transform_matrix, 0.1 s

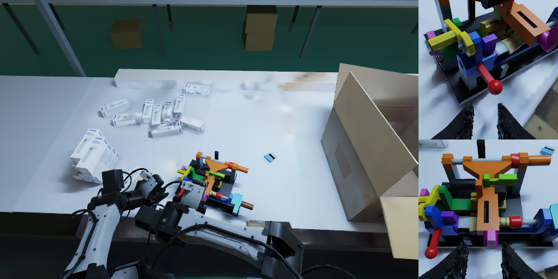R 236 48 205, 78 -25 -57, -32 -95 -3, 29. L 272 175 149, 48 -67 -57, -78 -62 7, 22. Camera -53 -8 872, 62 3 -78, 4 -100 -1
right matrix: 0.535 -0.324 0.780 0.236 -0.207 -0.946 -0.251 0.048 0.819 -0.028 -0.573 0.205; gripper: 0.029
left matrix: 0.402 -0.779 0.482 0.272 -0.406 -0.623 -0.668 0.175 0.821 0.073 -0.567 0.149; gripper: 0.022

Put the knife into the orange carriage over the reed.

right matrix: 0.550 -0.277 0.788 0.242 -0.195 -0.960 -0.201 0.032 0.812 -0.043 -0.583 0.243
